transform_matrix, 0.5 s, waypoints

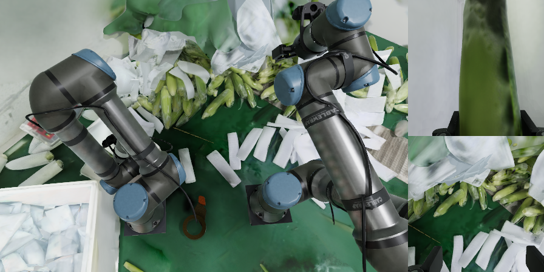R 376 -304 680, 49 1 -87, 2 -100 0, 88. L 254 418 158, -3 45 -89, 69 -63 -34, 63. Camera -195 13 1270, 46 -2 -89, -7 -100 -1
right matrix: 0.872 0.017 0.489 0.376 0.014 -1.000 0.010 -0.304 0.489 -0.001 -0.872 0.680; gripper: 0.088
left matrix: 0.720 0.693 -0.034 0.254 0.631 -0.635 0.446 0.418 0.287 -0.343 -0.895 0.158; gripper: 0.063

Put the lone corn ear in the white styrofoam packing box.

left matrix: 0.721 0.692 -0.036 0.254 0.632 -0.635 0.444 0.416 0.285 -0.343 -0.895 0.155; gripper: 0.076
